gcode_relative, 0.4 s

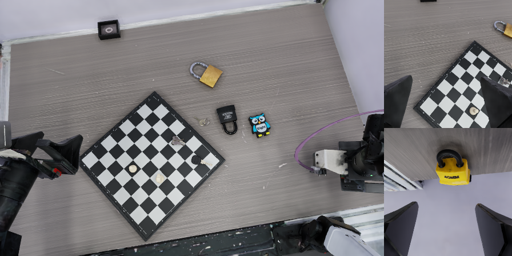R 144 -487 79, -9 -36 -93, 97 -23 0, 75. L 317 257 246, 90 -30 -32, -26 -95 17, 87. Camera 152 0 755, 26 -4 -96, -16 -99 0

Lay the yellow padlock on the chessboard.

T1 G91 G1 X3.0 Y-6.6 Z-28.0 A-0.1 B0.5 C1.2 S75.9
